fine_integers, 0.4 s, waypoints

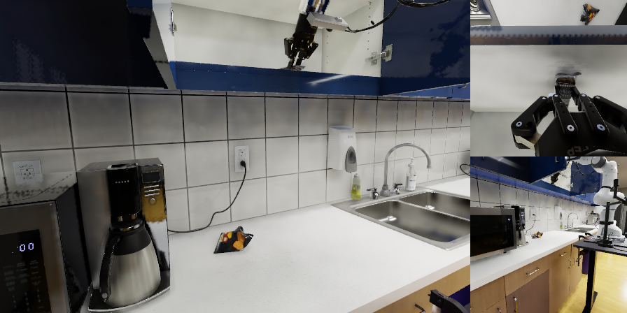R 687 -84 682, 53 0 -85, -2 100 -1, 28. Camera -42 468 465, 91 -38 -13, -39 -92 -3
68715,-8433,68232,-338,25779,-44,2821

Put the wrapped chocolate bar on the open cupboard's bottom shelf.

69607,-8376,68032,-16,25814,-29,5
